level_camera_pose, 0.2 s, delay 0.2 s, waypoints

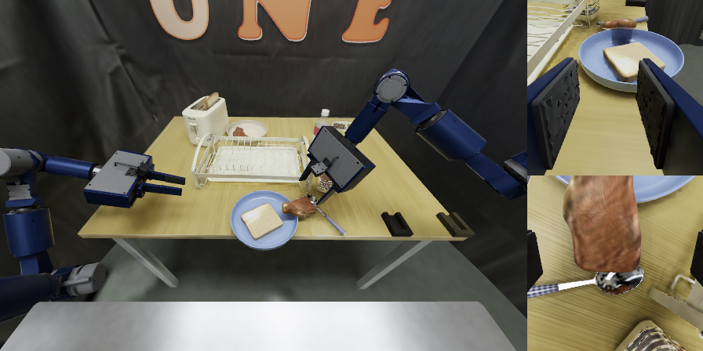R 151 404 365, -30 95 2, -42 -15 90, 86. L -233 366 340, 94 34 8, 9 -1 -100, 32. Base. Head 0 44. Camera 512, 1 69 72, 100 -1 0
R538601341470595502458485590086 L442592335594534508509499400032 B500500500 E500500

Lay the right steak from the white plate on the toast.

R538602341471596500455486588086 L442592335594534508510498400032 B500500501 E500496
